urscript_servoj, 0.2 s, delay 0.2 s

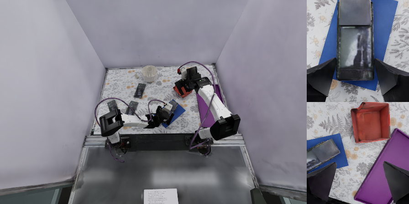R joints 15 79 76 -50 0 -16, 329 -225 218, 60 16 -78, 45 -88 17, 93. L joints -73 99 51 5 -29 -23, 191 -72 55, 65 -46 -60, -59 -81 -2, 76. Camera -179 -20 952, 49 4 -87, -3 -100 -6
servoj([0.2535, 1.3754, 1.3335, -0.8669, -0.0078, -0.2717]) # right
rq_move(1) # right
servoj([-1.2766, 1.7329, 0.8871, 0.0890, -0.5068, -0.4051]) # left
rq_move(47) # left

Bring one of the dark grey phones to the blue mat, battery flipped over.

servoj([-1.2775, 1.7258, 0.8873, 0.0919, -0.5051, -0.4063]) # left
rq_move(103) # left
